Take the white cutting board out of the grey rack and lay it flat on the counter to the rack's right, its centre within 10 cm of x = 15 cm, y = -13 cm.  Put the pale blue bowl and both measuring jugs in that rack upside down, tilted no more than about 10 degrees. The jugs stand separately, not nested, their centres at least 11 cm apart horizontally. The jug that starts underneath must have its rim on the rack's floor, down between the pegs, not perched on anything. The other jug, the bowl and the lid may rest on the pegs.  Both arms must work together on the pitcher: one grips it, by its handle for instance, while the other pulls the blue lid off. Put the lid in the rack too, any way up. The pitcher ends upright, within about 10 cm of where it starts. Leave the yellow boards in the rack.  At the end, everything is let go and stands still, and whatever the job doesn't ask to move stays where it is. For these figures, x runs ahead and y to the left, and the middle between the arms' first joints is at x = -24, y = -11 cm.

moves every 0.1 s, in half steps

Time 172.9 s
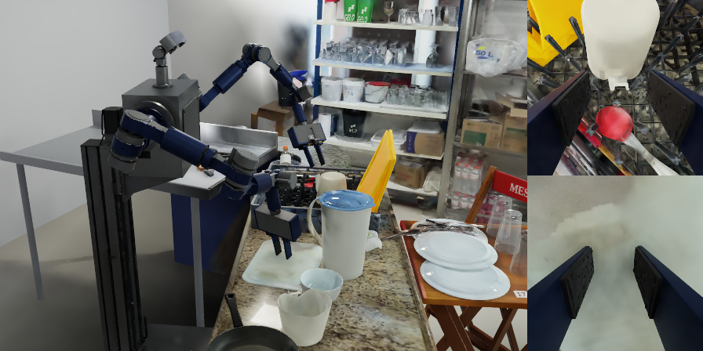C520 R519726676517597519577499436036e483630596 L559693812532580449417498444050e497576824

R499500524
R499490513
R499480504
R500474500
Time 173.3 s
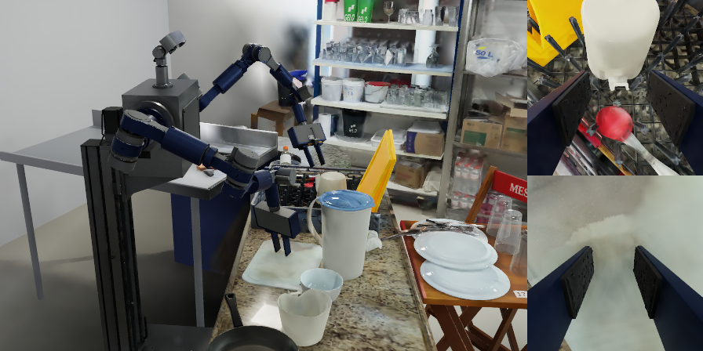C520 R518724679517597519577499436036e484630598 L559693812532580449417498444050e497576824

R500472500
R500472500
R500472500
R501472499
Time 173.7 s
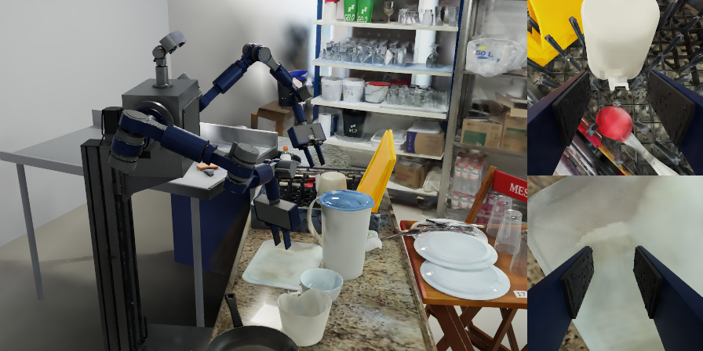C520 R518719679517597519577499436036e484627597 L559693812532580449417498444050e497576824

R501472499
R500472500
R500486500
hold
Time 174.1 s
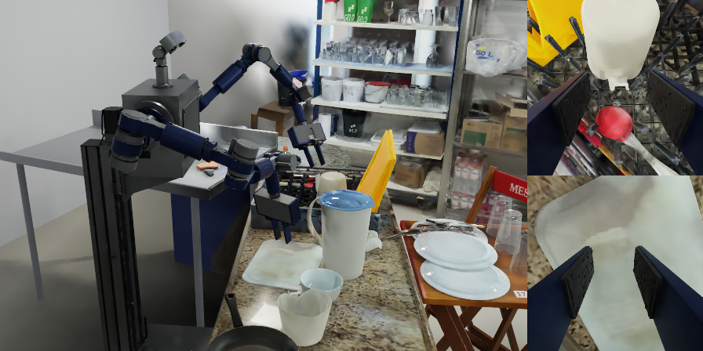C520 R519714679517597519577499436036e485624597 L559693812532580449417498444050e497576824

hold
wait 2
R500512500
R500524500
R500528500
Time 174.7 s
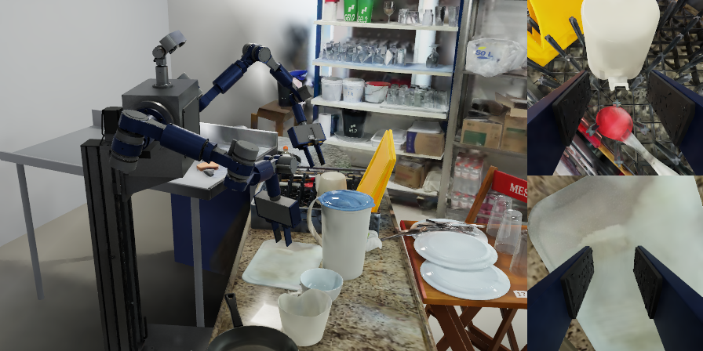C520 R519716678517597519576499435036e485625597 L559693812532580449417498444050e497576824

R500528500
R499528501
R499526501
R499526501
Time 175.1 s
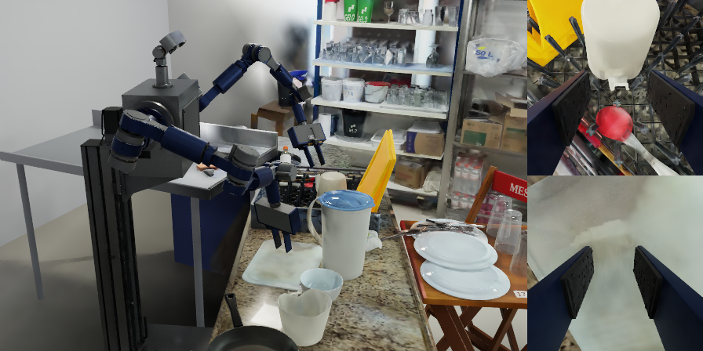C520 R519722678517597519576500435036e484628597 L559693812532580449417498444050e497576824

R500524500
R500518500
R500512500
R500510500
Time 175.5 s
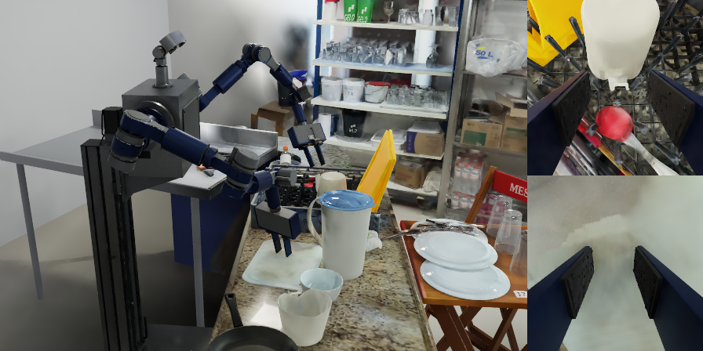C520 R519726678517597519576500435036e484630598 L559693812532580449417498444050e497576824

R499510501
R499508501
R500506500
R499506504
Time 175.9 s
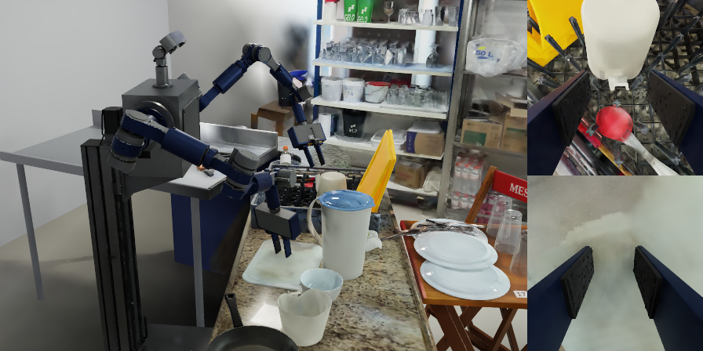C520 R519726678517597519576500435036e483631598 L559693812532580449417498444050e497576824

R500500500
R500500500
R501506496
R500502492
